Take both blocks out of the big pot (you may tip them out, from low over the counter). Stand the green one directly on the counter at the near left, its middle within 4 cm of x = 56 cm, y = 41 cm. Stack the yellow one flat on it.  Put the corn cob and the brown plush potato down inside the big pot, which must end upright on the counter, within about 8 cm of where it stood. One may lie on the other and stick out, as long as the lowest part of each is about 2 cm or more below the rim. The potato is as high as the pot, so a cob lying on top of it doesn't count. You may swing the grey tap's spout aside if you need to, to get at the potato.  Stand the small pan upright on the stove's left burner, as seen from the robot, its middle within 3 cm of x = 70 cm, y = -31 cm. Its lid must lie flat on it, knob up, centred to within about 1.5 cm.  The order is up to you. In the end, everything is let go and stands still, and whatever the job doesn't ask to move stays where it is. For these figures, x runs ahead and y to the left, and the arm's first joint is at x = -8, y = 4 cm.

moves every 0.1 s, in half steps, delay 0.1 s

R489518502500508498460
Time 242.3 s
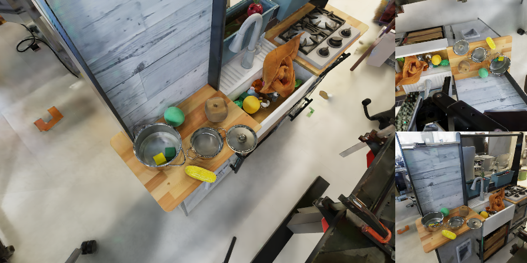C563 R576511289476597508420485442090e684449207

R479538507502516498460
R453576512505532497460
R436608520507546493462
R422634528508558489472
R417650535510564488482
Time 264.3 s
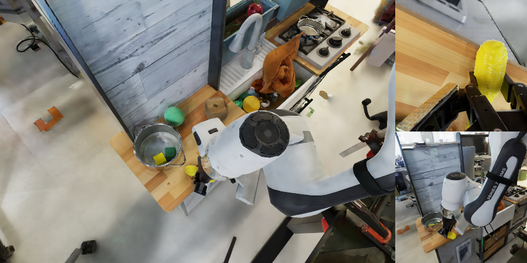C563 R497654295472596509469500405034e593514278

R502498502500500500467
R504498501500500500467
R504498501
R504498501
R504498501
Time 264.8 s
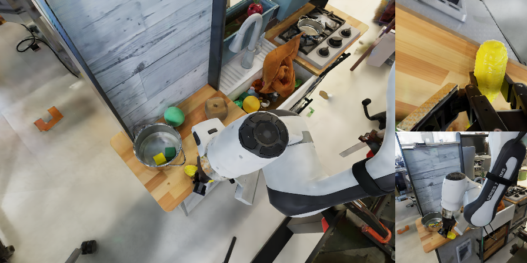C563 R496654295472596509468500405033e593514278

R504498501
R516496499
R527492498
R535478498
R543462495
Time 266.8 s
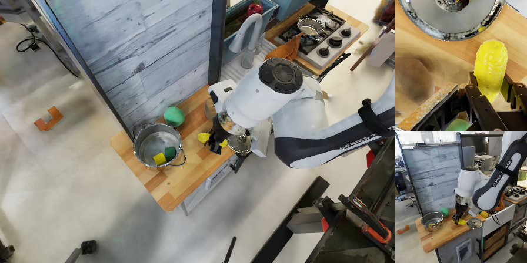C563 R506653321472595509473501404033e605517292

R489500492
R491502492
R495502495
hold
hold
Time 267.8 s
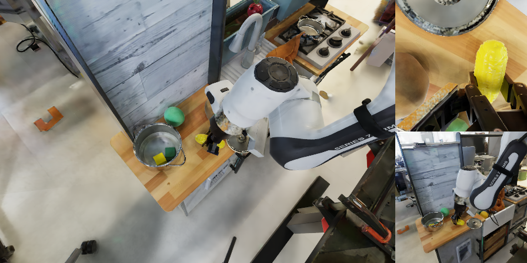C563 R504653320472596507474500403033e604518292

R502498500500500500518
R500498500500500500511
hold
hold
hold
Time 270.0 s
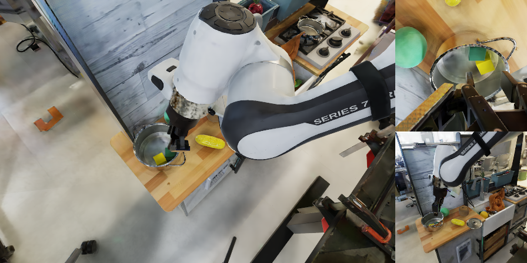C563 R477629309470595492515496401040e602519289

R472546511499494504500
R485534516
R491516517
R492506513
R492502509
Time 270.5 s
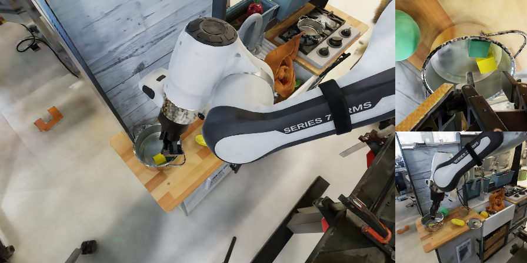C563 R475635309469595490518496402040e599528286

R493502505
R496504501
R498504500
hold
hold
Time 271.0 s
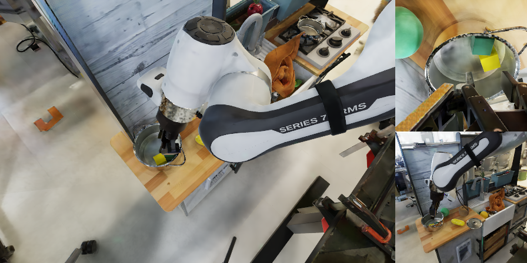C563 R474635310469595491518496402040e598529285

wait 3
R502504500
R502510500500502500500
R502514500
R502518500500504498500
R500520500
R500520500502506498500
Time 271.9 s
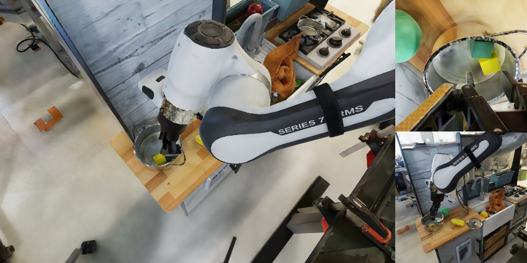C563 R474637310469595490517495402040e598531285

R500520502502506498500
R500522502502508498500
R499520506502508498500
R499520506502508498500
R501522506502508498500e487506482
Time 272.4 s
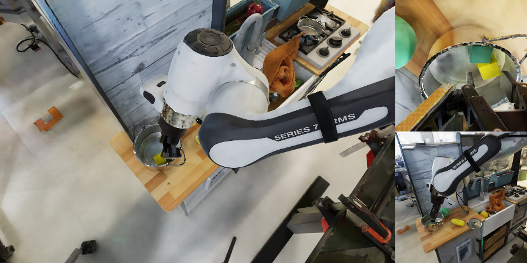C563 R474640309469595490516495401040e598533284

R501520506502508498500e487502484
R499518506504506499500
R497514506506502501500
R497512508506502503500
R499518508
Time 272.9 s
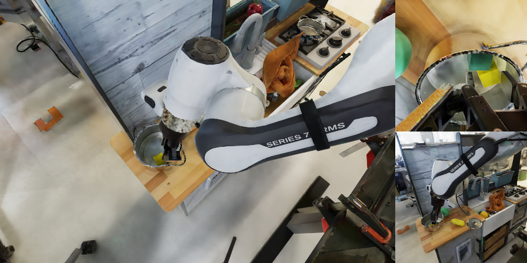C563 R475643308471595490514494401040e596534281

R501522508
R501522506
R499522506
R497522506
R497518506
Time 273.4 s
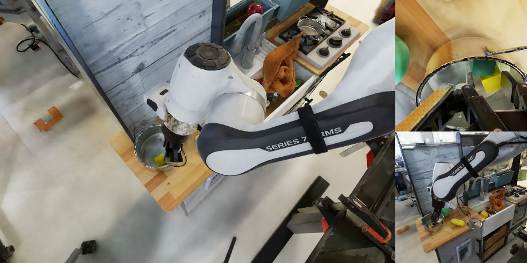C563 R476646308471595490513494401040e596536281

R495516505
R497516508e490506484
R497514508e490502486
R496510510
R496504510
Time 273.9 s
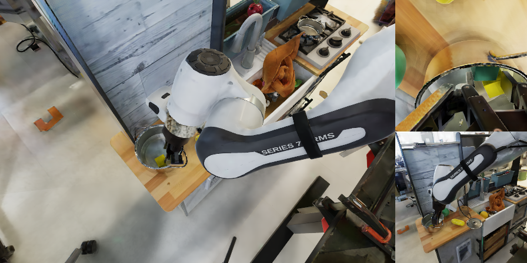C563 R475648308470595490513493401040e596537280

R500504510
R500504510
R502504511
R503504509
R500500500500500500500
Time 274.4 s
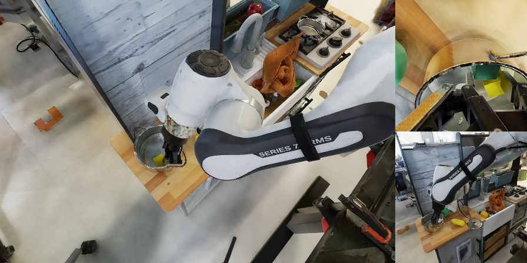C563 R474648308469595491513495401040e595538279

R500500500
hold
hold
R502502500
R504504503
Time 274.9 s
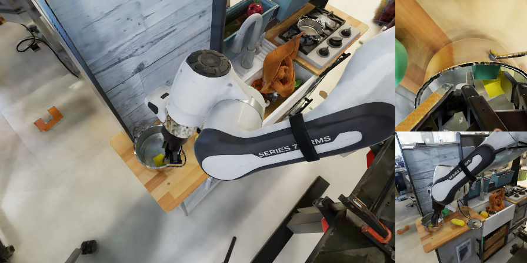C563 R475648309469595491513495401041e595538279

R506506503
R505508505
R505508505
R506508503
R506508503500500500460
R504508501500500500460
R504508501500500500463
R506508501500500500472
R506508501500500500472
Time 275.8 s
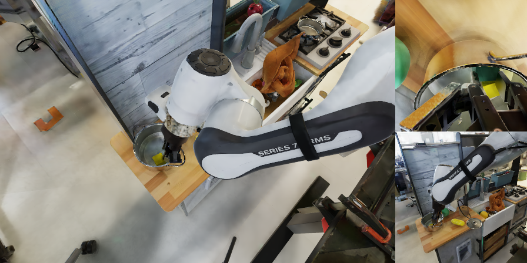C563 R474648309469595491513495401028e595537279

R506508501500500500472
R506508501
R506508501
R506508501
R506508501
R504492501
R504478501
R504448503
R502418502
R506390499500508500490e508376526
R512370492500518498490e510350524
R529386472501540496490
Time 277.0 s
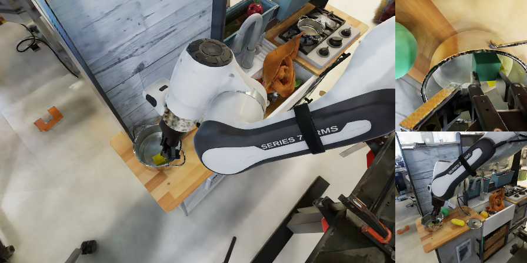C563 R473642310467594492512496401028e595532280

R547408459501556494490
R564436446501570494490
R573452441501576494490
R577460440501580494490
R577460442503580494490
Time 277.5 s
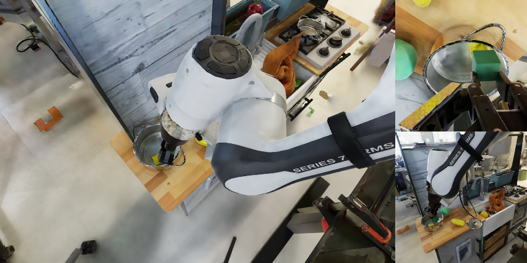C563 R477632305468594505477497403028e593512276

R574464444503582496490
R572470443503582496490
R563502450500568498490
R556534457498554500490
R543556471498534502490
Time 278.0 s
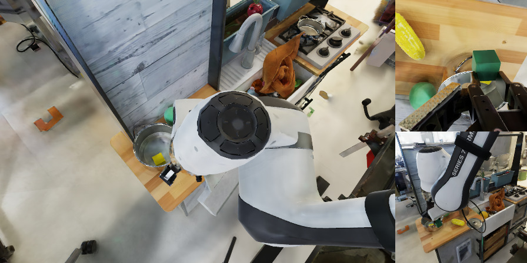C563 R486632296477595522434502425028e587501259

R531570483498520502490
R520570491498512502490
R510568491495508503490
R499554492497506504490
R492540488497506504490
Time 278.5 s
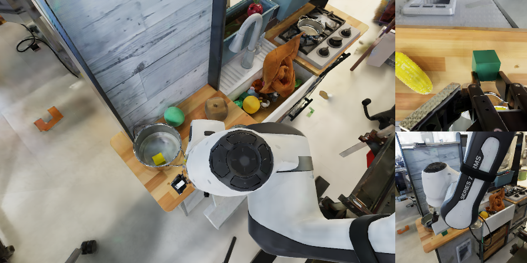C563 R492645295479595524429502429028e584506256

R490530488497504504490
R490522488497504504490
R490514488497504504490
R491508490497504504490
R492504488497506504490
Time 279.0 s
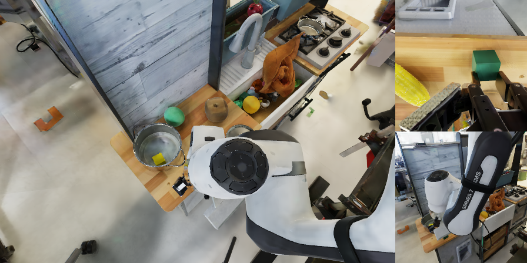C563 R491649295479595524429502429028e584510256

R494504489498506502490
R494504487498506502490
R496504487
R498504489
R499504492
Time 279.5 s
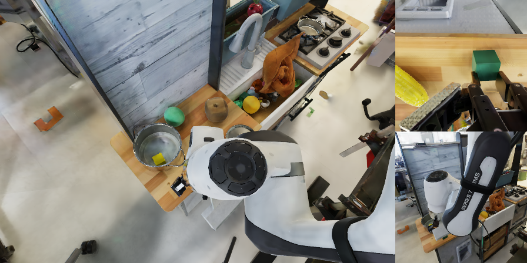C563 R491649294478595524428501430028e583510256

R501504494
R501504494
R501504494
R501504494
R501504496
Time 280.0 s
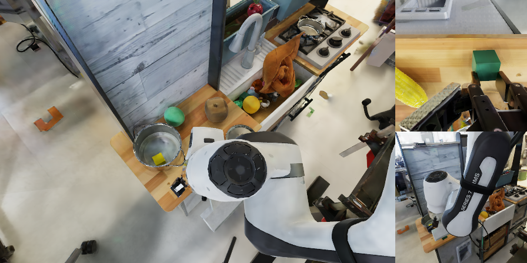C563 R490649294478595524427500431028e583510255

R501504496
R503504496
R503504492
R504504488
R504504488
R504504490
R505504493
R507504495
R507504495498500500516
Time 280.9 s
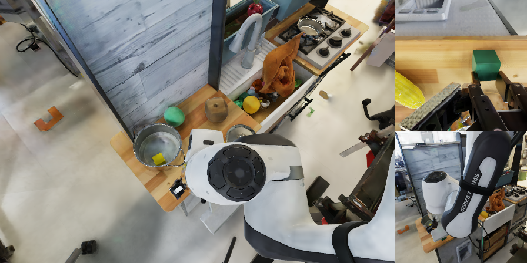C563 R490649293478595524427500431028e583511255

R507502495498500500516
R507502495498500500516
R504498499500500500508
R500490502
R495484505
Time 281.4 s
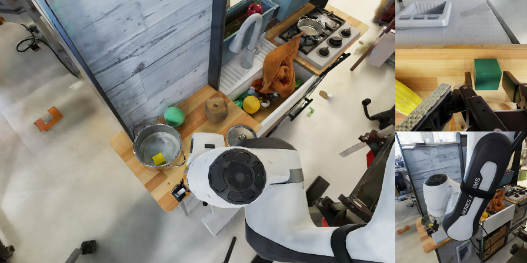C563 R491651292479595523427501431044e583512255

R497484506
R499484506
R501488506
R503490505
R506496503
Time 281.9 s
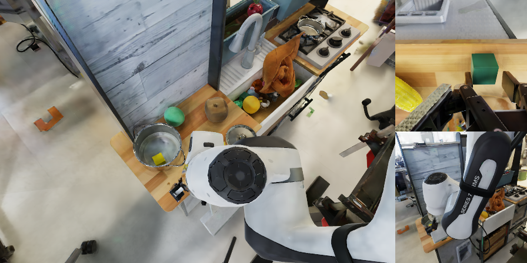C563 R490649292478595523427500431044e583511255

R506484501
R506470499
R504436499
R504410499
R477404518498500500500
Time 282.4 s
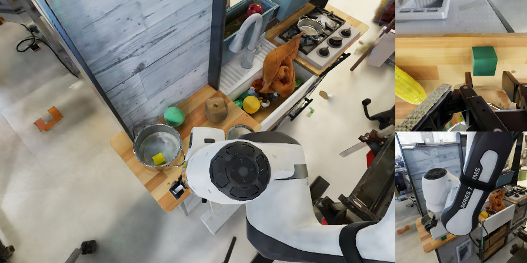C563 R490645293477594523427499432044e584507255

R453408537496502499500
R421444558492504501500
R394482576489504502500
R392518575489504504500
R395546568491504505500
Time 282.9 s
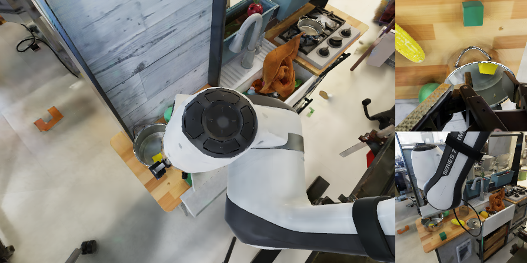C563 R480629301476595523425497434044e586503258

R422564544493502505500
R443568523
R464554510
R474536508
R480520509
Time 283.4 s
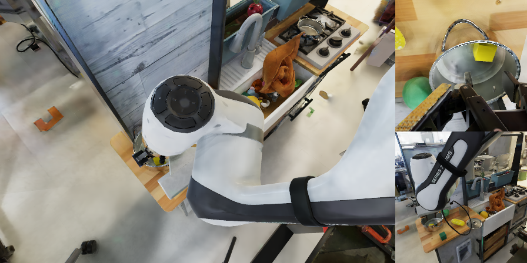C563 R471635306475594521423493436044e585519262

R485510508
R489510506
R491512505
R491510507
R488502510
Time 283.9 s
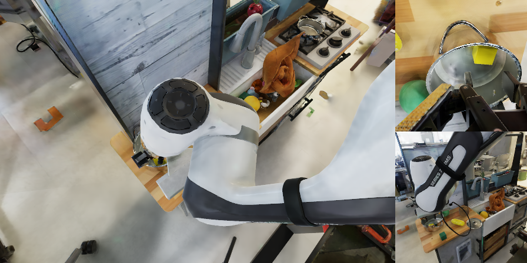C563 R470638306476595520424494436044e585522262

R486492510
R489488506
R492488501
R496492497
R501498496
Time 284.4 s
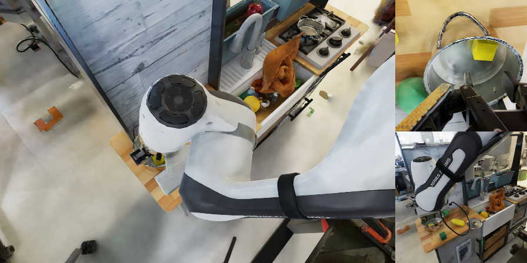C563 R468637308474595519424492436044e585525263

R503500496
R504500499
R504500499
R504500499
R504500499
R504500499
R504500499
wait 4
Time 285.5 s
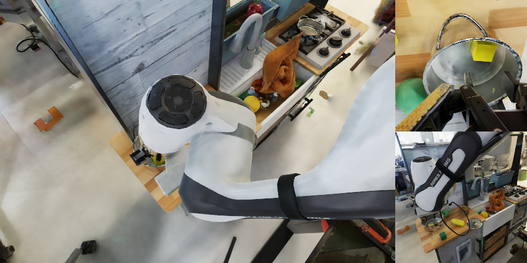C563 R468638307474595519424492436044e585525263

hold
R498502500502498500500
R498508502502494502500
R496510501502494502500
R495514503501492504500
R491518505501492508500
R489520504501492508500
R489524504501494508500
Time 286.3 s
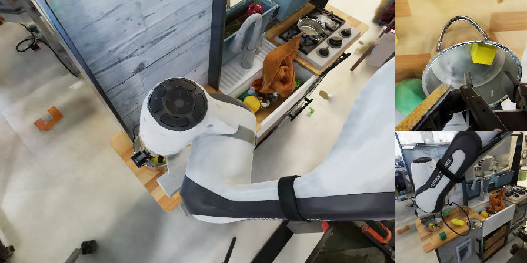C563 R469639307474595519426493433044e585525263

R489526504498494510500
R487524506498494510500
R485524506498494510500
R485524506498496510500
R483520505498496510500
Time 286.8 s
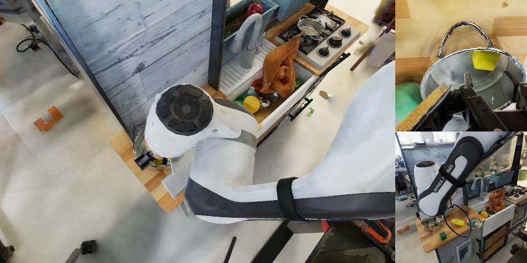C563 R469642306472594518429493430044e585527263

R481522503498498510500
R481524503499498508500
R479522505499498508500
R479524505499498508500
R481524505499500508500
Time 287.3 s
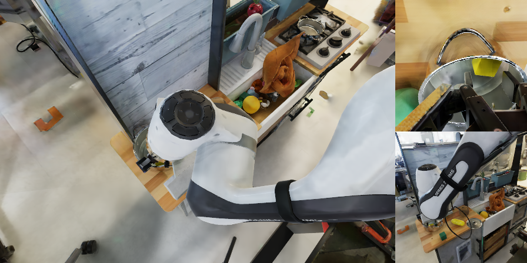C563 R469645306472594518429492430044e585530263

R481522505499500508500
R481522503499500508500
R481522503499500508500
R481522503499500508500
R481524503499500506500
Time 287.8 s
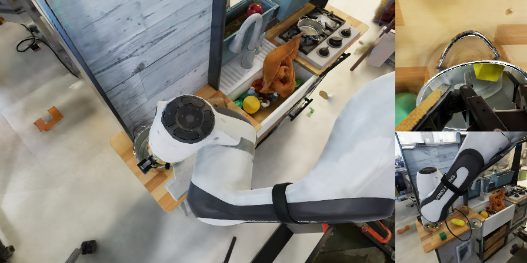C563 R469647306471594518429492430044e586532263

R483520503499500506500
R483514503499500506500
R486512502
R486510502
R488508502
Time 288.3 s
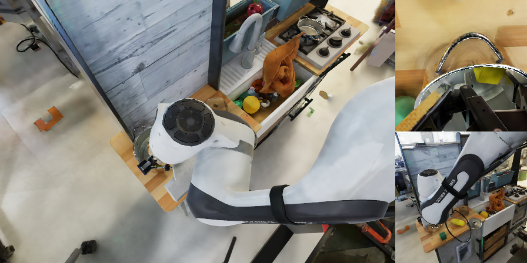C563 R468649306470594518429491430044e586535263

R488508502
R487506504
R489502506
R491498507
R495496507
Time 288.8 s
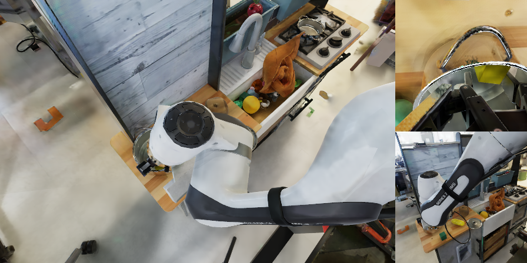C563 R467650305469593517430489430044e586538263

R497496506
R500494502
R502496500
R502496498
R502498498
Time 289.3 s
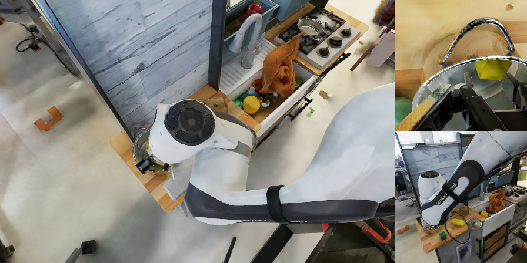C563 R466650306468593517430489430044e587539263

R502498498
R502498498
hold
hold
hold
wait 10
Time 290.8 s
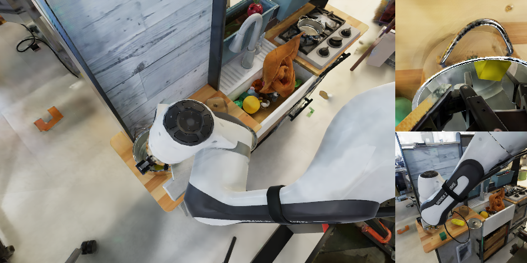C563 R467650306469593517430489430044e587539263

hold
hold
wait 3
R504500501
R508500501
R510500500
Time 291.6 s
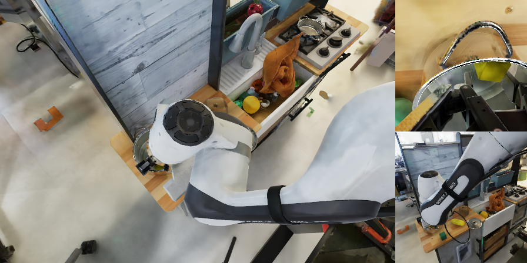C563 R467650305469594517430489429044e586538263

R512498502
R508496503
R505498505
R503498507501502504460
R501498506501502504460
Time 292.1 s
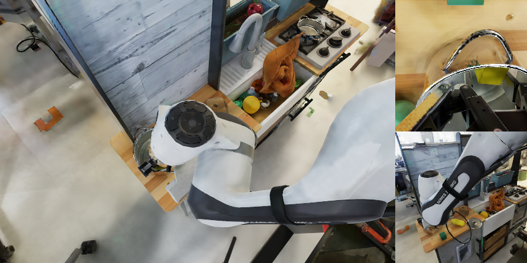C563 R469650304470594516430490429041e586535263

R499500508501502504460
R499500508501502504470
R499500506501502504471
R499500504502502502471
R500500502500500500471
